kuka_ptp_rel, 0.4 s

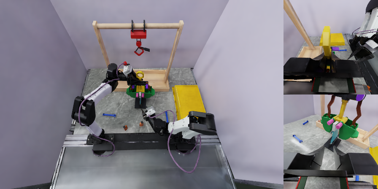R joints 79 81 15 65 51 -7, 186 -24 162, 88 48 -1, 48 -87 13, 34. L joints -22 95 70 26 72 0, 333 3 319, -5 -100 0, -100 5 -4, 18. Camera -184 0 968, 53 -1 -85, -1 -100 0

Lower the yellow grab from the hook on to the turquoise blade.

R: GRIP(34.9)
L: PTP_REL {A1 0.04, A2 0.07, A3 -0.31, A4 -0.84, A5 -0.08, A6 0.74}
L: GRIP(0.0)
